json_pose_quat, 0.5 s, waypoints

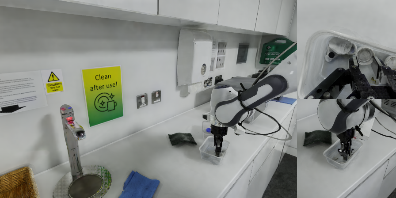R 492 -50 15, -4 -3 -100, -54 84 -1, 30. Camera 143 647 523, 76 -58 -30, -61 -79 -1
{"arm": {"position": [0.492, -0.050, 0.015], "rotation": [0.025, 0.281, -0.959, 0.010], "gripper": 0.030}}

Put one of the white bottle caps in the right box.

{"arm": {"position": [0.529, -0.071, 0.104], "rotation": [0.026, 0.291, -0.956, 0.010], "gripper": 0.000}}
